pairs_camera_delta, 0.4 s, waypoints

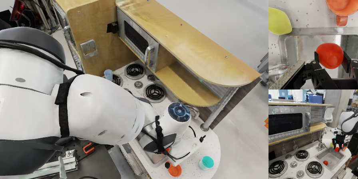R 132 263 802, 0 59 81, -83 45 -33, 44. Camera 912, 0 -59 -81

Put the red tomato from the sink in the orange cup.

position x=+20 y=+11 z=-68 rotation rx=+0.2 ry=+8.9 rz=+12.5 grip=-40
